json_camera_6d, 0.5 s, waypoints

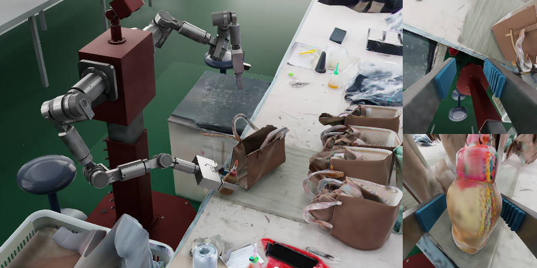R 124 189 1915, 86 30 41, 20 55 -81, 74. L 167 -218 2094, 12 89 45, 0 45 -89, 41. Camera 1295, 0 -83 -56
{"right": {"position": [0.124, 0.189, 1.915], "rotation": [0.465, -0.780, -0.419, 0.196, 0.552, -0.810], "gripper": 0.074}, "left": {"position": [0.167, -0.218, 2.094], "rotation": [0.993, -0.106, -0.048, 0.004, 0.449, -0.893], "gripper": 0.041}}

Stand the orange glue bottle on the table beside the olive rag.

{"right": {"position": [0.128, 0.188, 1.916], "rotation": [0.463, -0.781, -0.419, 0.196, 0.551, -0.811], "gripper": 0.059}, "left": {"position": [0.167, -0.218, 2.094], "rotation": [0.993, -0.106, -0.048, 0.004, 0.449, -0.893], "gripper": 0.041}}
